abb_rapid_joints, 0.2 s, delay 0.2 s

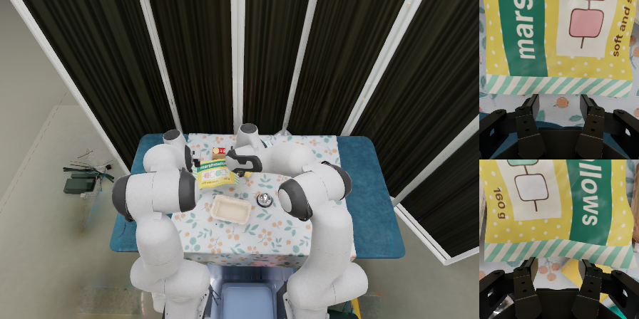R joints 14 28 14 -110 -2 139 -112, 561 52 101, -1 10 -100, 100 7 0, 51. L joints -6 13 12 -134 -12 145 51, 515 304 101, 1 -8 -100, -98 -18 1, 51. Camera -155 23 1248, 56 3 -83, 5 -100 0
T_ROB_R: MoveAbsJ [13.9,28.3,13.8,-109.8,-2.0,139.4,-111.6], vmax, fine, tool0;
T_ROB_R: g_MoveTo 51.3;
T_ROB_L: MoveAbsJ [-5.6,12.7,12.4,-133.6,-12.5,145.3,51.4], vmax, fine, tool0;
T_ROB_L: g_MoveTo 51.1;

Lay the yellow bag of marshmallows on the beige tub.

T_ROB_R: MoveAbsJ [11.7,17.1,16.4,-127.0,3.9,147.2,-108.7], vmax, fine, tool0;
T_ROB_R: g_MoveTo 51.2;
T_ROB_L: MoveAbsJ [-7.7,6.3,11.8,-141.2,-9.5,147.1,53.3], vmax, fine, tool0;
T_ROB_L: g_MoveTo 51.0;
